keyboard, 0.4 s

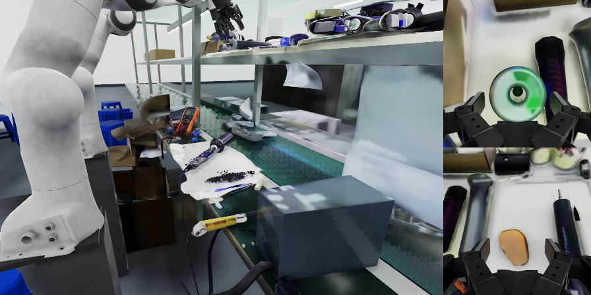R 67 -156 1162, 52 77 37, 51 7 -86, 72. L 20 -130 1409, 30 95 12, 35 1 -94, 85. Camera 399, 0 34 94, 100 0 0

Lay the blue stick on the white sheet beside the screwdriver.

R> a24 f1 s41 k1 e1 j6 L> a1 r19 s3 i1 e1 l2
